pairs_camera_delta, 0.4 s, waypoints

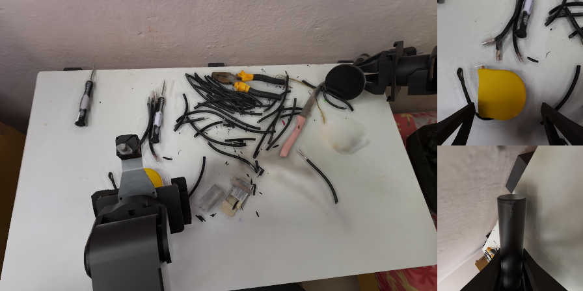R 289 -157 553, -73 -14 67, 31 81 50, 22. L -115 79 411, -18 -13 98, 98 -15 16, 78. Camera 459, 10 -35 -93

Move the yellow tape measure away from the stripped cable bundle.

R: rotation rx=+0.0 ry=-0.1 rz=-0.2 grip=-6 | L: position x=-4 y=-9 z=-6 rotation rx=+1.0 ry=-0.5 rz=+0.0
